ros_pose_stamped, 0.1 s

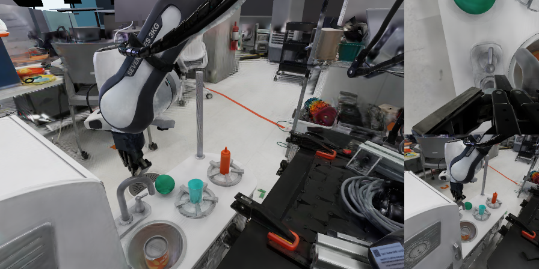R 680 126 140, 0 0 -100, -99 10 0, 1. Camera 240 375 568, 54 -66 -52, -77 -63 0
pose: {position: {x: 0.6797, y: 0.1256, z: 0.1403}, orientation: {x: 0.669, y: -0.743, z: -0.003, w: 0.000}}
gripper: {position: 0.0007}

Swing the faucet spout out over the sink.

pose: {position: {x: 0.6359, y: 0.1397, z: 0.1515}, orientation: {x: 0.663, y: -0.748, z: 0.000, w: 0.001}}
gripper: {position: 0.0004}
